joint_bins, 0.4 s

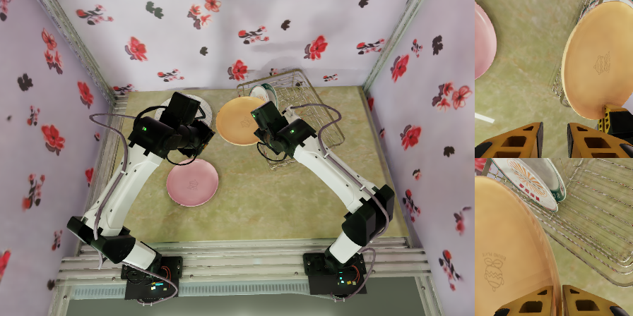R joints 37 97 95 -55 19 76, 371 -92 239, 60 5 -79, -54 -70 -46, 5. L joints -33 90 107 -72 4 -77, 312 96 311, 45 -35 -82, 56 -61 56, 18. Camera -109 6 982, 47 0 -88, -2 -100 -2

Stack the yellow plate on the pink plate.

133 128 126 127 125 139 0 128 128 128 128 128 128 51
